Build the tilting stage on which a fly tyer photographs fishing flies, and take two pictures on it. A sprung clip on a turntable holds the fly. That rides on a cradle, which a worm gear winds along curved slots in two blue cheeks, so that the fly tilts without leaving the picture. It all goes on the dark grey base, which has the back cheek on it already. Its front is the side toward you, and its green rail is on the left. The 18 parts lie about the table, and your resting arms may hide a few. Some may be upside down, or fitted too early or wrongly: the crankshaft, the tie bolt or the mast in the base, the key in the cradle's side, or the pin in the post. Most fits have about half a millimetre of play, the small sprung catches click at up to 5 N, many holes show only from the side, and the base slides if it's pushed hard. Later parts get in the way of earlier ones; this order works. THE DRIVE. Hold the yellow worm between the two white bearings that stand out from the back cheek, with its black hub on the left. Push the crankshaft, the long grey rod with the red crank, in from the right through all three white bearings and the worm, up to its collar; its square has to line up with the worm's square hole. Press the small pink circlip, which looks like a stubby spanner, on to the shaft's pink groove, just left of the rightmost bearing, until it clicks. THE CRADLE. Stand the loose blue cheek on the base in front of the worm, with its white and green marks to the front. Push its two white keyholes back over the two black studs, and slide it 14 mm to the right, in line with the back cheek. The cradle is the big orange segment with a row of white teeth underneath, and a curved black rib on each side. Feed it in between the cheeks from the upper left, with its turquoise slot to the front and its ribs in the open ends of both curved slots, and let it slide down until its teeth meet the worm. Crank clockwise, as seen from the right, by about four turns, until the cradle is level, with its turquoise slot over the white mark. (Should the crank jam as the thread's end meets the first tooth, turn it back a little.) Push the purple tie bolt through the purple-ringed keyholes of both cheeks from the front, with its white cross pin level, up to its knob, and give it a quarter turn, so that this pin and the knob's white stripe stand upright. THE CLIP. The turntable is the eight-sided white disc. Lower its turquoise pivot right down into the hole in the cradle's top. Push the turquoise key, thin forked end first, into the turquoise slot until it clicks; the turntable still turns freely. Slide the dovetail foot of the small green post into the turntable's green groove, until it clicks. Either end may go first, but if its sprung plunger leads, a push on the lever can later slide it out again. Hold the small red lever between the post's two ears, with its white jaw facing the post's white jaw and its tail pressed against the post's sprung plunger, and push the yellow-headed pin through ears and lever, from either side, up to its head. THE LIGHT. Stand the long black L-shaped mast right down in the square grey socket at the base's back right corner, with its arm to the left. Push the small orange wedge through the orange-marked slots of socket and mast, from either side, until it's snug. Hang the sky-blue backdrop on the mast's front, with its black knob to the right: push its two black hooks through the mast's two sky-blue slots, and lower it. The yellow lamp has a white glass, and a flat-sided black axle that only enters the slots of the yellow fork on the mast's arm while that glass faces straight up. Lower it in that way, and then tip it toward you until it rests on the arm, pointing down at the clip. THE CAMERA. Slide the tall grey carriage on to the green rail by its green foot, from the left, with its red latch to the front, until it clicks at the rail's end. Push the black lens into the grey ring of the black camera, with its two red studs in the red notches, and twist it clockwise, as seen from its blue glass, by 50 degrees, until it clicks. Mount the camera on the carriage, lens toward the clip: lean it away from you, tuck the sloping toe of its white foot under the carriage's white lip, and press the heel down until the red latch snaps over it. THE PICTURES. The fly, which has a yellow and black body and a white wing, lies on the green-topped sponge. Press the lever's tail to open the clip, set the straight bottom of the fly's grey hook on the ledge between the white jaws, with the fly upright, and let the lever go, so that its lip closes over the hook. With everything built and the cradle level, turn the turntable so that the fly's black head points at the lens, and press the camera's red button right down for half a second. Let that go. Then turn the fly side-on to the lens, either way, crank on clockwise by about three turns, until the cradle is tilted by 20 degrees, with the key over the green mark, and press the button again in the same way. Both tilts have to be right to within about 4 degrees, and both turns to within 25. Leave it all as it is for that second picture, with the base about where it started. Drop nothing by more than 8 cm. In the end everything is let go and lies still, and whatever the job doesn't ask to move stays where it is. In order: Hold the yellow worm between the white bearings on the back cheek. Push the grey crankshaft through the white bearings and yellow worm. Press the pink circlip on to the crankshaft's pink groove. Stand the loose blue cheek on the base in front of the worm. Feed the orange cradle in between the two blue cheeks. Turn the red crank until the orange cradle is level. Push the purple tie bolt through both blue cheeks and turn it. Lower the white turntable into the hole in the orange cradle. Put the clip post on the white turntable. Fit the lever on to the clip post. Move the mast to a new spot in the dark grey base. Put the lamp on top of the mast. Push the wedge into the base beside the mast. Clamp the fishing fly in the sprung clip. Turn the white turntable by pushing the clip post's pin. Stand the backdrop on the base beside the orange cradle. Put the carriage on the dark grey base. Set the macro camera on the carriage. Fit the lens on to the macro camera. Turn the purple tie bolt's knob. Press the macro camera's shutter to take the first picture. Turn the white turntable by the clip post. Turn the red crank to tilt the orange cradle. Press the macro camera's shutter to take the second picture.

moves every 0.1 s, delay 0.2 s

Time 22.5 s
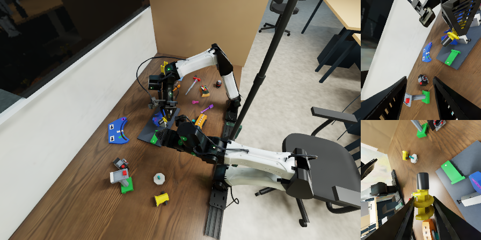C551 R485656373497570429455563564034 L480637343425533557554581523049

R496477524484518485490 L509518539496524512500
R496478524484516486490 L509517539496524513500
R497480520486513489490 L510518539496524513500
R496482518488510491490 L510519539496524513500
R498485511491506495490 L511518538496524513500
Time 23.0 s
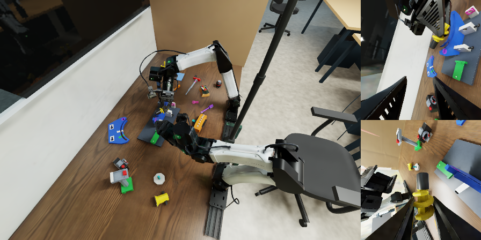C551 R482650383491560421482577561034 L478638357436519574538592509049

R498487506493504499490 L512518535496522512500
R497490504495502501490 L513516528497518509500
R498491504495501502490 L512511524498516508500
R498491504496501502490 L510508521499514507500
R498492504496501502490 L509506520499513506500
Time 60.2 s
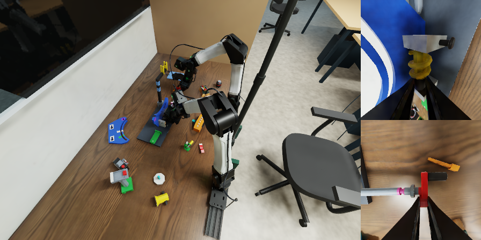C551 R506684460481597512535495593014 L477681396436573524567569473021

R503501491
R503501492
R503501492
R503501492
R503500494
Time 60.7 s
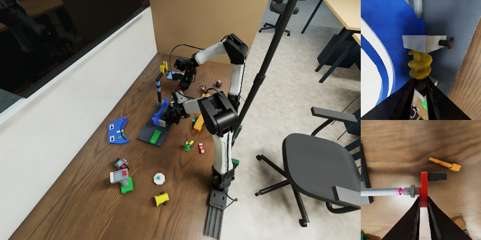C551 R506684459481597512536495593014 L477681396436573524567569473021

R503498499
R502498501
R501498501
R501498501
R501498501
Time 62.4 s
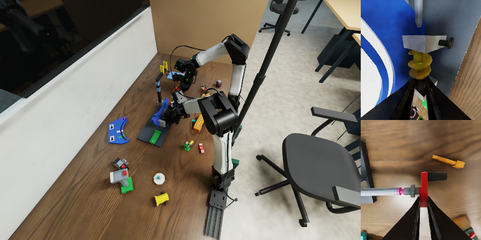C551 R506684457480597513537495593014 L477681396436573524567569473021

R496502488
R496502488
R497502487
R497502487
R497502487
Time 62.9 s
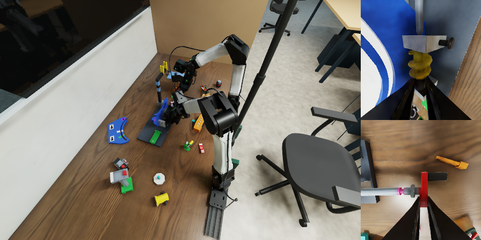C551 R505684455480597514537495593014 L477681396436573524567569473021

R497502488
R497502488
R497502488
R496502487
R496502487
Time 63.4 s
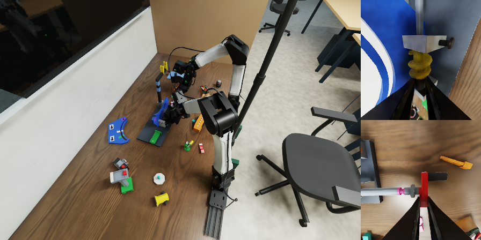C551 R504684453480597514537494593014 L477681396436573524567569473021

R496502487
R496502488
R497502490
R498502491
R498502492
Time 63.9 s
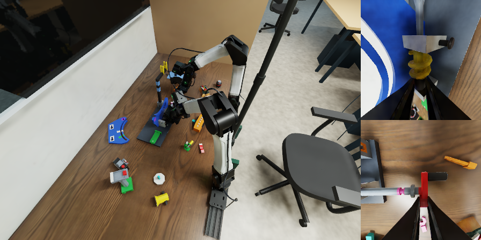C551 R503684451480597514537494593014 L477681396436573524567569473021

R498502492
R498502492
R498502492
R498502493
R498501493
R497501494
R497501495
R497501496
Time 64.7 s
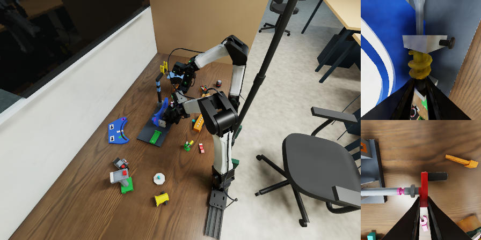C551 R503684450480597514538495592014 L477681396435572524567569473021

R497501497
hold
R499501502
R499501502
R499501503
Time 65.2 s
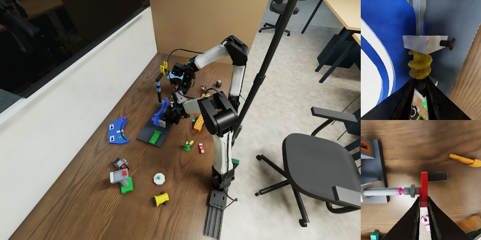C551 R502684448480597513538495592014 L477681396435573524567569473021

R499500503
R500500504
R500499504
R500499503
R500499503
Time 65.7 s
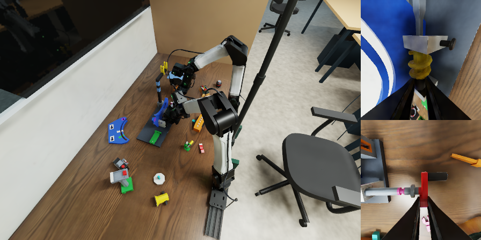C551 R502684448480597512537496593014 L477681396435573524567569473021

R500499502
R500499502
R501499502
R500500498
R499500495
R498500491
R497500490500501499490
R497500490
R497500488
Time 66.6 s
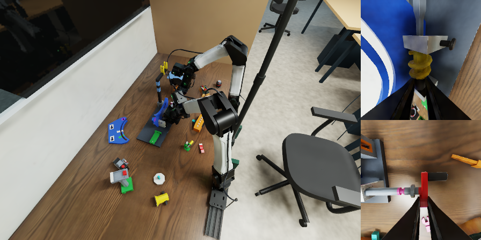C551 R502684447480597512537496593014 L477681396435573524567569473021

R497500487
R497500487
R496500487
R496500486
R496500487500502499490
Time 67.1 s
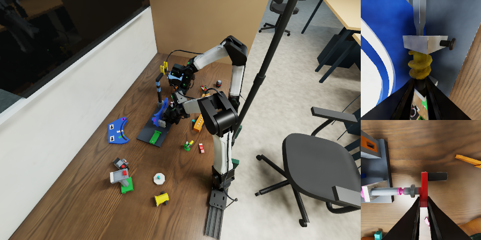C551 R501684445480597512536496593014 L477681396435573524567569473021

R497500490
R498500492
R499500494
R499500494
R499500495
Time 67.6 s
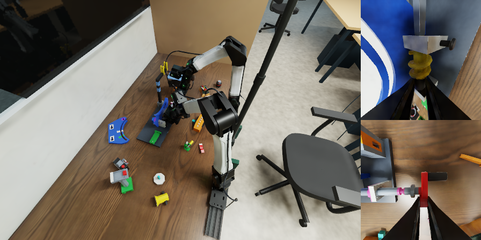C551 R500684443481597511537497593014 L477681396435573524567569473021

R499500495
R499500496
R500500498
hold
hold
hold
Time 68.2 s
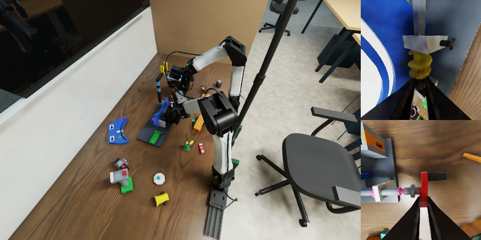C551 R500684441481598511538497593014 L477681396435573524567569473021

hold
R500500499500500499490
R499500496
R499500495
R499500495500500498490
R499500496
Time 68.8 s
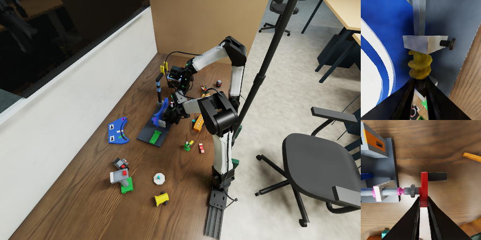C551 R500684441482598512538496593014 L477681396435573524567569473021

R499500495
R498500495
R498500494
R497500494
R497500494
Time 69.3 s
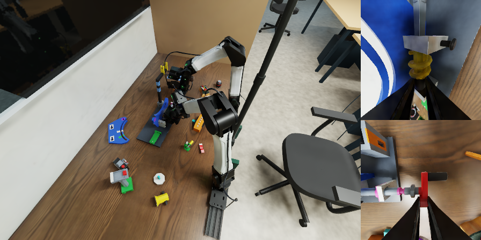C551 R500684440484598511538496592014 L477681396436573524567569473021

R497500493
R496500492
R496500492
R495500491
R495500492
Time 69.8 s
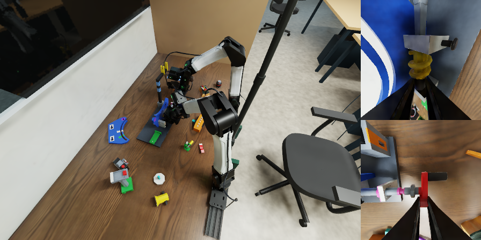C551 R500684439484598511539496592014 L477681396436573524568569473021

R495501492
R495501492
R495501492
R495501492
R495501492
R495500492
R495501492
R495501492
R495501492
R495501492
R495501492
R495500493
R495501493
R495501493
R496500495
R497500497
R499500499
R500500501
R500500501499499500490
R500500501499499499490
R500500500498499497490
R499499499497499496490
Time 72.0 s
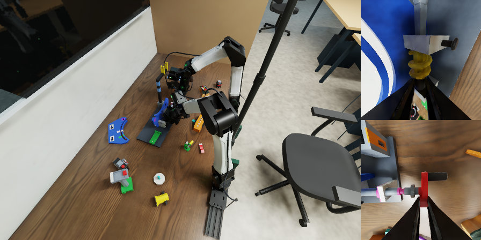C551 R500684439485598512539495592014 L477681395435573523568569473021

R499499498497498495490
R498499497497498494490
R497499496496498494490
R497499495496498494490
R497499495498498497490
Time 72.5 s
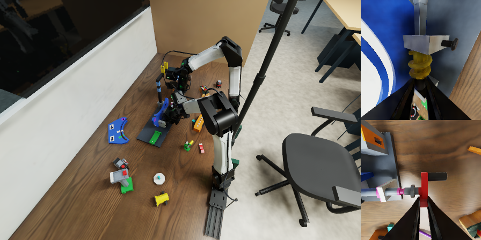C551 R500683439494599509539494592014 L477681395435573523568569473021

R497500495499498501490
R497501496500498504490
R497501496501498507490
R498502495502498509490
R499502495503499509490
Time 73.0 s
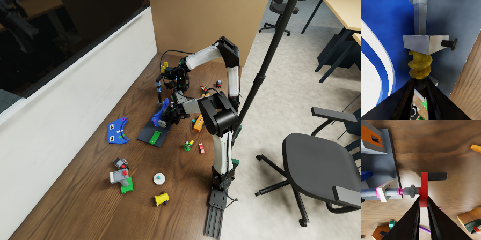C551 R500684439495600508538494592014 L477681395435573523567569473021

R500502496503499509490
R500501496503499509490
R501501496503499509490
R502501497504500509490
R502501497504500509490
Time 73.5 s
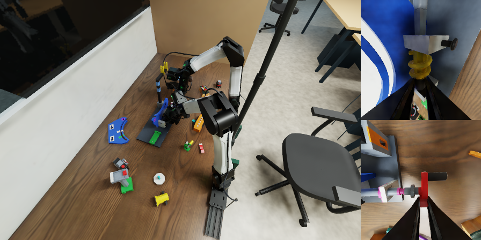C551 R499684438484598512538495592014 L477681395435572523567569473021

R502501498504500509490
R502501498503500508490
R503501498503500508490
R503501497501500503490
R503500495500500499490
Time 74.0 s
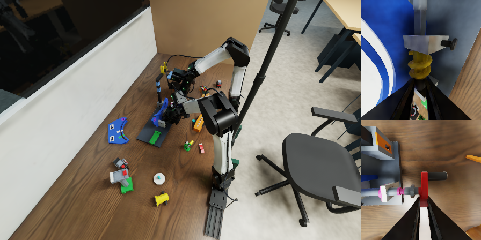C551 R498685438473595516538496592014 L477681395435572523567569473021

R502499495498500496490
R501498494498500495490
R499499494497499494490
R497499494497498495490
R497499494497498495490
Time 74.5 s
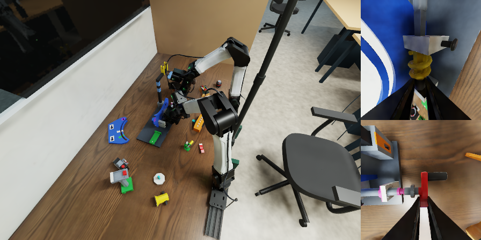C551 R499684438478596515540495592014 L477681395435573523567569473021

R496499494497498496490
R496500494497498498490 L500499501
R496500494498498500490 L500498501
R496500494 L500498501
R496500494 L500498501
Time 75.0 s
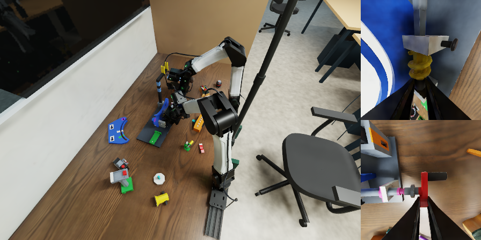C551 R500684438485598513540494592014 L477681395436573523568568473021

R496500494 L500498502
R496500494 L500498502
R496500494 L500498502
R496500494 L499498501
R496500494 L499498501
R496500494 L500498501
R496500494 L500498501
R496500494 L499498501
R496500494 L499498501
R497501496500498502490 L499499500500500498490
R499501498501499503490 L499500499500501496490
R500502499503499506490 L499499499500502494490
R501502499504499509490 L499499500500502492490
R502503501505500512490 L499499500500502493490
R502503502507500514490 L499500500501502495490
R502503503508500515490 L499500500501502495490
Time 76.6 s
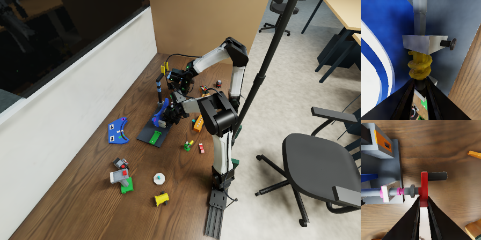C551 R499685437477596514539496592014 L477681395438575522570566471021

R502503504508500515490 L499501500501502495490
R502504505508500514490 L499501500501502495490
R503505505509501514490 L500501500501501495490
R504506505509501514490 L501501500501501496490
R506507506508501513490 L502501501
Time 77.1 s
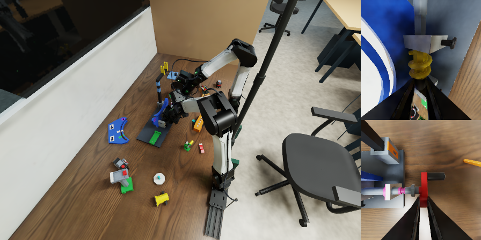C551 R497685437455587521539498592014 L476680395440577523571564471021

R508509507508502513490 L503501501
R509510508508502512490 L503501501
R510511508508502511490 L503501501
R511511509507503510490 L504501502
R511512509507503508490 L504501502
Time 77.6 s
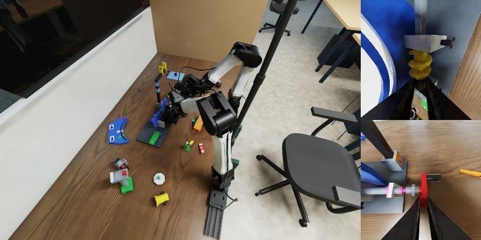C551 R495684438435571528538499592014 L475680395441577523572563473021

R511512509506503505490 L504501501
R512513509504503501490 L503501501
R512512509503503498490 L503501501
R512512508502503497490 L503501501
R512512508502503496490 L503501501
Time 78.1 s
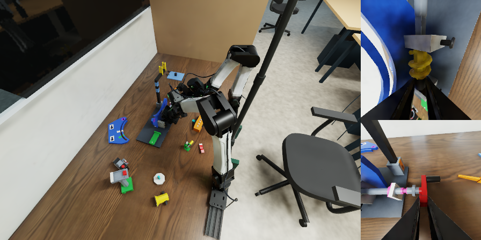C551 R495684438426560531538499592014 L476680395441577523573563473021

R512512508502503496490 L503501501
R512512508502503496490 L503501501
R512512508502503496490 L503501501
R512512508502503496490 L503501501
R512512508502503496490 L503501501
R512512508502503496490 L503501501
R512512508502503496490 L503501501
R512512508502503496490 L503501501
R512512508502503496490 L503501501
R510511507502503497490 L503501501
R509509506502502498490 L502501501
R507508505502502499490 L502501501
R506506504502501500490 L502501501
R504505503501501501490 L502501501
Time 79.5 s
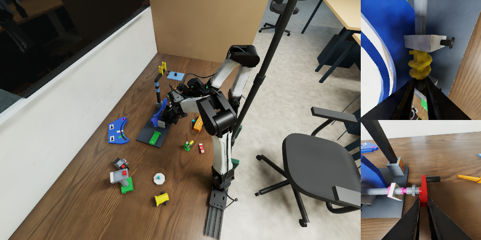C551 R495684438426560531538499592014 L476680395441577523572563473021

R503503502501500501490 L502501501
R502502502502500503490 L502501501
R501502502502500504490 L502501501
R501502503503500507490 L502501501
R502502503504500509490 L502501501
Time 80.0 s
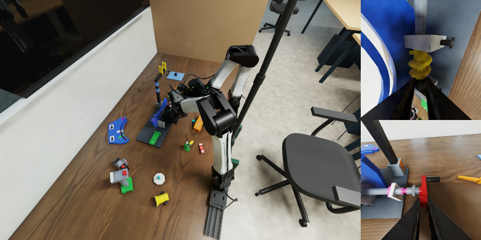C551 R495684438424557532538499592014 L476680395441577523572563473021

R502503504505501510490 L502501501
R503504504505501511490 L502501501
R503504505505501511490 L502501501
R503505505505501510490 L502501501
R503505505505501509490 L502501501
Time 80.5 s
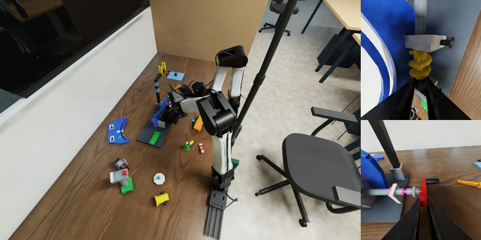C551 R494683438415540534537500593014 L476680395441577523573563473021

R504505505503502505490 L502501501
R504505505 L502501501
R504505505 L502501501
R504505505 L502501501
R504505505 L502501501
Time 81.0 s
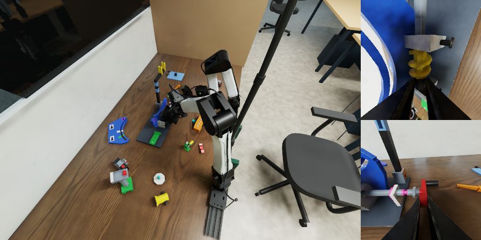C551 R494683438411530535537500593014 L476680395441577523573563474021

R504505505 L502501501
R504505505 L502501501
R504505505 L502501501
R504505505 L502501501
R504505505 L502501501
R504505505 L502501501
R504505505 L502501501
R504505505 L502501500
R504505505 L502501500
R504505505 L502501501499502500514
R504505505 L502501501499502500512
R504505505 L500501499499500501508
R504505505 L493502496500496502500
R504505505 L493503495501495502500
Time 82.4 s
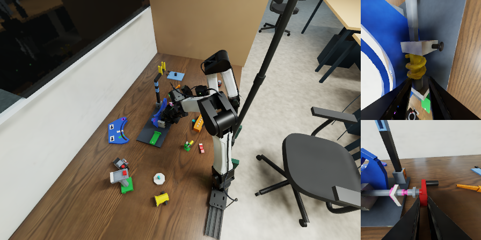C551 R493683438411530536537500593014 L478680396444579526572561468032

R504504504 L493503495501495502500
R504504504 L494498493501493502500
R504504504 L495493491502492502500
R504504504 L500485488502491503500
R504504504 L503480486502491503500
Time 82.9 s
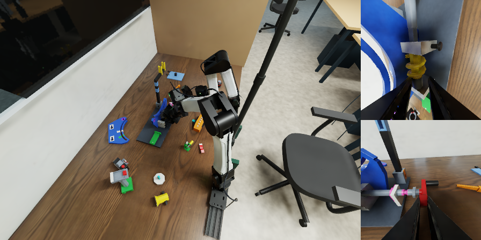C551 R493683438411529536537500593014 L479679396445579526572561467032

R503504503 L499481478499488504500
R503504502 L485484467497483507500
R503504502 L474494466496480508500
R503504502 L470501468495480509500
R503504502 L467507468494480509500
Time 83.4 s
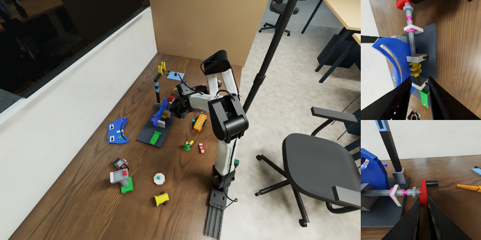C551 R493683438411529536537500593014 L491669400452580537572560464032

R503504501 L466507468494480509500
R503504501 L466507468494480509500
R503504501 L466507468494480509500
R503504501 L469507470494482509500
R503504501 L471508471493484509500
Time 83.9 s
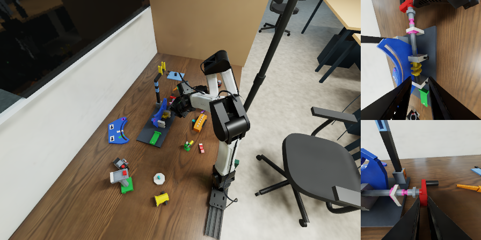C551 R493683438411529536537500593014 L491669400452580536573560467032

R503504501 L477506477493488508500
R503504501 L483503484494492508500
R503504501 L488503489495494507500
R503504501 L491503491495496505500
R503504501 L493501495497497504500
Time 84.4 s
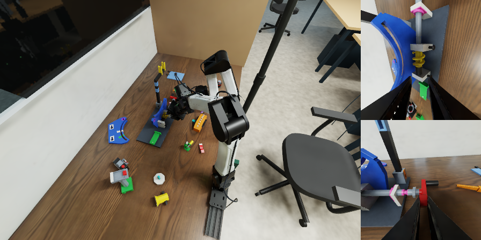C551 R493683438411529536537500593014 L485670394445579528574562473032

R503504501 L495499497498499503500
R503504501 L497499499
R503504501
R503504501
R503504501
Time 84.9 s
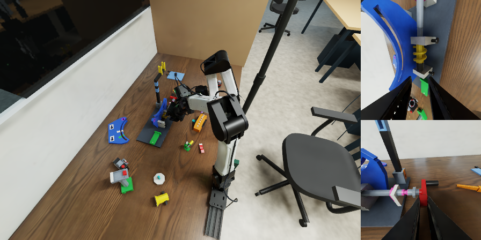C551 R493683438411529536537500593014 L483670392441577524573564474032

R503504501
R503504501 L497496503503500497500
R503504501 L494493503506500495500
R503504501 L492488508511501491500
R503504501 L492482514515503488500
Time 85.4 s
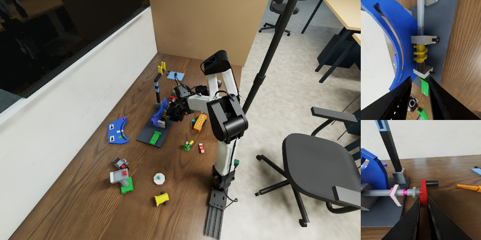C551 R493683438411529536537500593014 L482671391441578523573563475032

R503504501 L492475520519505486500
R503504501 L494472523521506485500
R503504501 L496472523521507485500
R503504501 L498472523522508485500
R503504501 L498471523523508485500
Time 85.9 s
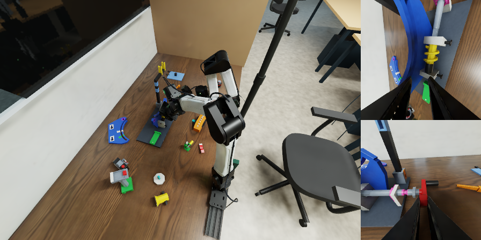C551 R493683438411529536537500593014 L475667393453580537582555485032

R503503501 L498471523523508485500
R503503501 L498470524523508487500
R503504501 L499472524521509488500
R503504501 L501476521518508490500
R503503501 L501478519515507492500
